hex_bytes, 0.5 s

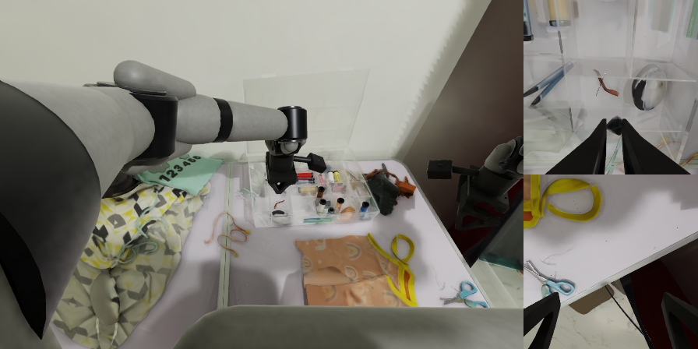R 451 467 341, -1 100 0, 50 0 87, 83. L 51 525 456, 0 100 0, 7 0 -100, 12. Base. Camera 607, 1 72 70, 100 -1 0

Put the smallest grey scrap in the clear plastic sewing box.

8008008008008008001037F58299717BF7F97F8E32800800800
